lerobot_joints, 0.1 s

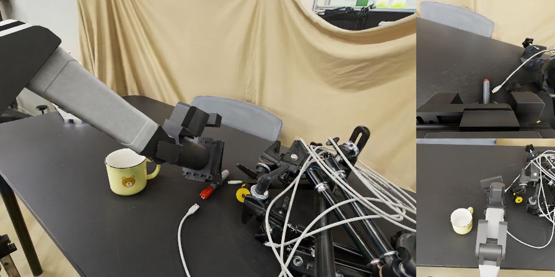R joints -1 134 88 12 -4 -17, 594 -13 21, 83 5 -56, 20 -96 21, 35. Camera 189 -331 399, 68 58 -45, 67 -74 5
{"j1.pos": -1.0, "j2.pos": 134.0, "j3.pos": 88.0, "j4.pos": 11.6, "j5.pos": -3.6, "j6.pos": -17.2, "grip.pos": 47}

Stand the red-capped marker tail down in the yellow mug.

{"j1.pos": -1.2, "j2.pos": 134.3, "j3.pos": 88.0, "j4.pos": 11.9, "j5.pos": -3.6, "j6.pos": -17.1, "grip.pos": 48}
